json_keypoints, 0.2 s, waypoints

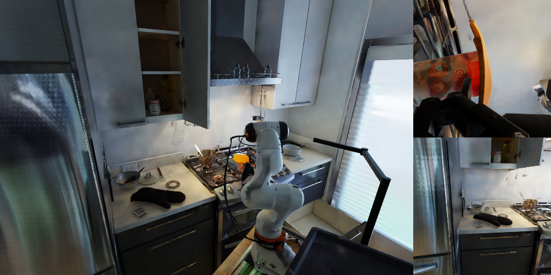R 465 -571 178, 85 -52 6, -15 -13 98, 88. Camera -274 707 870, 64 -70 -33, -74 -68 0
{"arm": {"points": [362.9, -508.7, 170.5, 473.5, -563.7, 125.4, 456.9, -578.2, 230.7]}}

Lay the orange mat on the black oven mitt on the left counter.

{"arm": {"points": [364.7, -512.5, 164.6, 473.7, -568.9, 117.4, 458.0, -584.8, 222.6]}}
